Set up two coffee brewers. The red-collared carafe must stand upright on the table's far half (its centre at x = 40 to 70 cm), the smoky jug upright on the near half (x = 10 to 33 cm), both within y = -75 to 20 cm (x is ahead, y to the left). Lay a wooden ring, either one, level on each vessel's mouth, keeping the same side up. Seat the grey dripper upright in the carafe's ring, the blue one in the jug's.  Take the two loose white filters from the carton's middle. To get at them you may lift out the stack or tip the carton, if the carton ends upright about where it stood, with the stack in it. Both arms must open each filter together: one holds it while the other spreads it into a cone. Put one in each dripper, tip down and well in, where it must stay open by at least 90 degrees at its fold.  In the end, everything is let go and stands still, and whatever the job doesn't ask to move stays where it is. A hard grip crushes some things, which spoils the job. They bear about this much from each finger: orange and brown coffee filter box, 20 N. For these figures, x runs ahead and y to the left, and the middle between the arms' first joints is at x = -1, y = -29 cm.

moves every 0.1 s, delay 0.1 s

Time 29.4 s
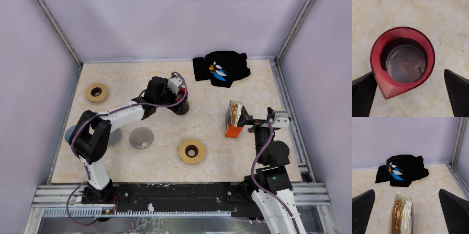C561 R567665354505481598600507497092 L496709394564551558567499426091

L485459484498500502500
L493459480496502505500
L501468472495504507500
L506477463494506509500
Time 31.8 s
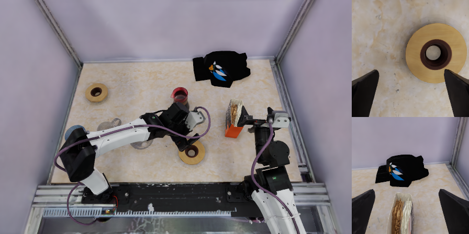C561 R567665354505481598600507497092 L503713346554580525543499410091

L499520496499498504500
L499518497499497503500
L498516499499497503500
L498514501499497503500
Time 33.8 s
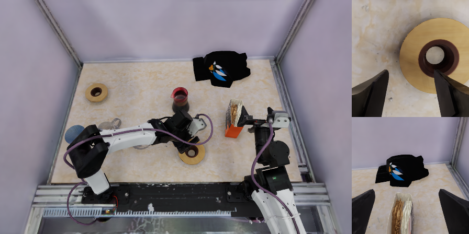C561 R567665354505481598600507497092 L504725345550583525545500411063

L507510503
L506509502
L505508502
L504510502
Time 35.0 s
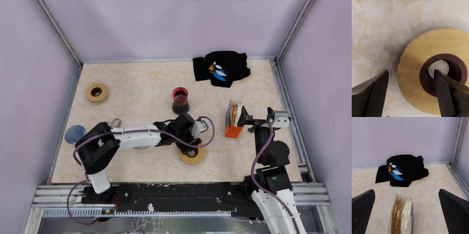C561 R567665354505481598600507497092 L507732346551582526545500411063

L500502500
L500502500
hold
hold
hold
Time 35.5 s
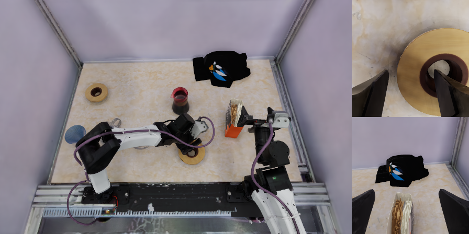C561 R567665354505481598600507497092 L507732346551582525545500411063

hold
L500499500500500500460
L500499500500500500460
L500500500500500500460
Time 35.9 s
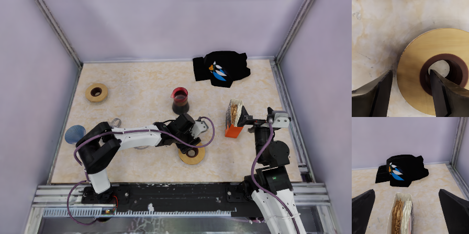C561 R567665354505481598600507497092 L507732346551582525545500411046

L499500500500500501461
L499500500499500501461
L499500499499500501461
hold
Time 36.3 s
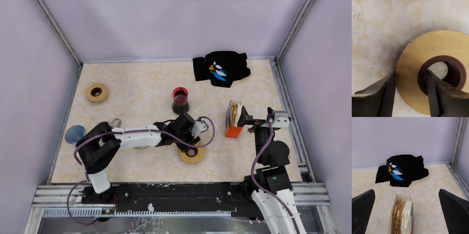C561 R567665354505481598600507497092 L507732347551582526545500411040

hold
L499497500
L499493500
L498481504500499500490
L499468509
L497454526501495498490
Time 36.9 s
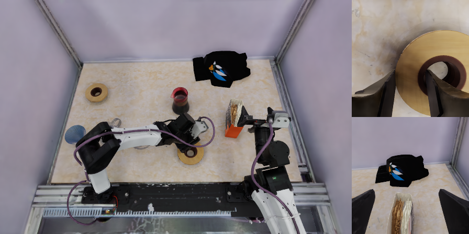C561 R567665354505481598600507497092 L506732346549584524545499411040

L496441542502492496490
L492433555503488495490
L488433558503488496490
L486438553502489497490
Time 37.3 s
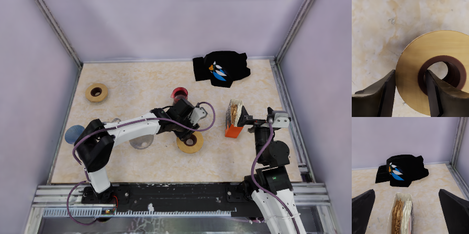C561 R567665354505481598600507497092 L504719358547584529553500415040

L485444549500490499490
L484451548499490500490
L482454548498489501490
L482456547498489500490
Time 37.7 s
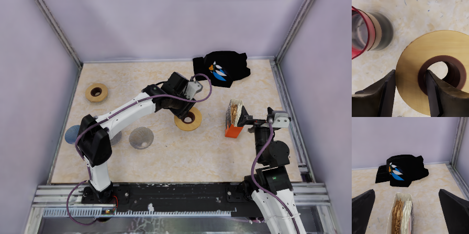C561 R567665354505481598600507497092 L501701375544582537563501423040

L482456547498489500490
L482466544498489500490
L482478539498490500490
L483489529497491501490
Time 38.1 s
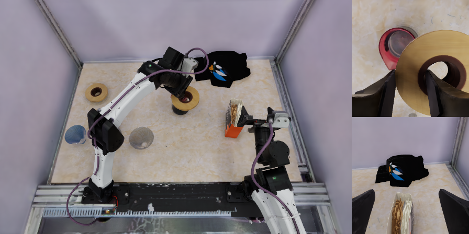C561 R567665354505481598600507497092 L498689392541581542571501430040

L485499522497492501490
L488502518499493500490
L490503516500494499490
L492500516501494498490
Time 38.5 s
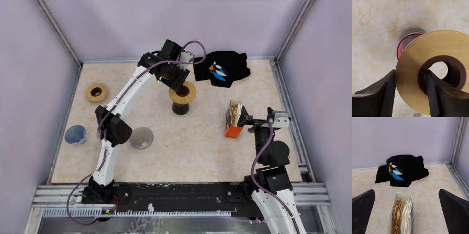C561 R567665354505481598600507497092 L494691398536584541575500434040

L494499518502494497490
L495498517503494497490
L496495516503495496490
L497492517504495496490
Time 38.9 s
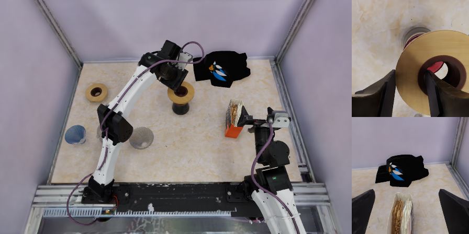C561 R567665354505481598600507497092 L492694401533585540577500436040

L498494518504495496490
L498494518504495496490
L498492515504495496490
L499488513505496496490
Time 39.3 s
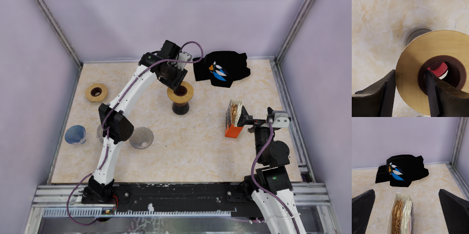C561 R567665354505481598600507497092 L492697402533586540578500437040

L500485512505496495490
L500485512506496495490
L500485512506496495490
L500485512506497495490
L499486510505497496490
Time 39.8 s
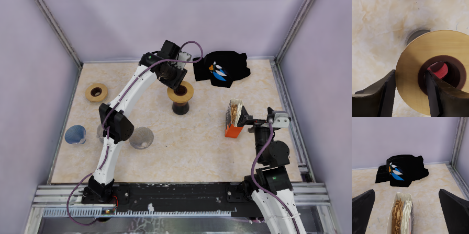C561 R567665354505481598600507497092 L492697404533585541578500438040

L499488506504498497490
L500489503503499498490
L501490500
L500491498
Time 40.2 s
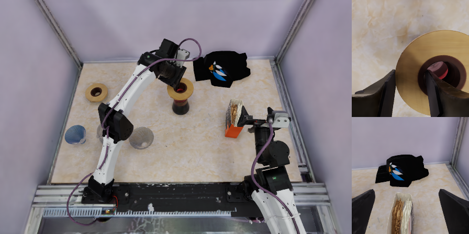C561 R567665354505481598600507497092 L491696406533583544580500440040

L500492498
L500493498
L500497498
L500501498
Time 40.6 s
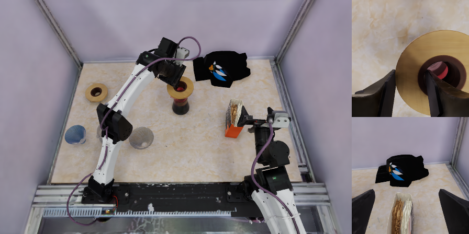C561 R567665354505481598600507497092 L491693406534582546580500440040

L500503499
L500504499
L500504499
L500504499
L500504499
L499503500
L500503500
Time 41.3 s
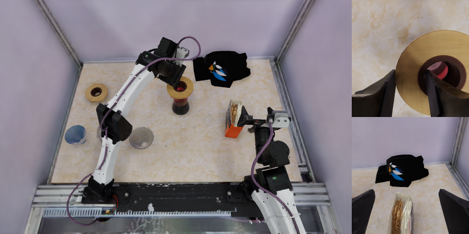C561 R567665354505481598600507497092 L491693406534582545580500440040

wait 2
L501509500
L501516500
L502518500
L503510503
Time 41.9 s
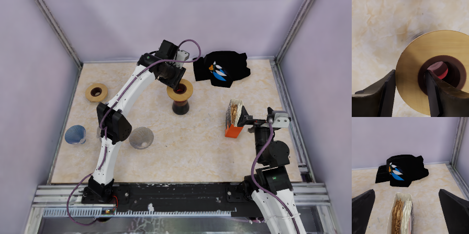C561 R567665354505481598600507497092 L491698405533584543580500440040

L504500506504500497490
L504493506505500497490
L504493504504500497490
L503496503503500498490
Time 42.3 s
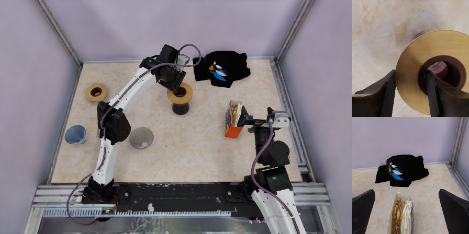C561 R567665354505481598600507497092 L491702405532584543580500440040

L502498502502500498490
L502500501
L501502501
L501503500
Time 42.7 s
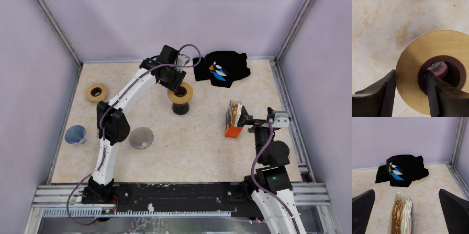C561 R567665354505481598600507497092 L491703406533583544580500440040

L501503500
L502503500
L501503500
L501503500
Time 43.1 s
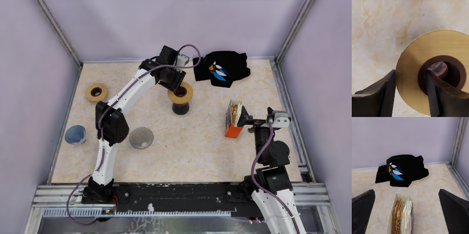C561 R567665354505481598600507497092 L491703406534583545580500440040

L501503500
L501503499
L501503499
L500503499
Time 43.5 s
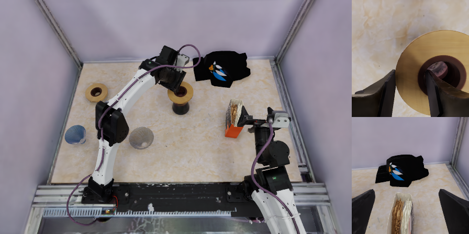C561 R567665354505481598600507497092 L491703406534582545580500440040

L500503499
L500503499
L500503499
L500503499
L500503499
L500503499499500500516
L500502499499500500516
L500502499499500500516
hold
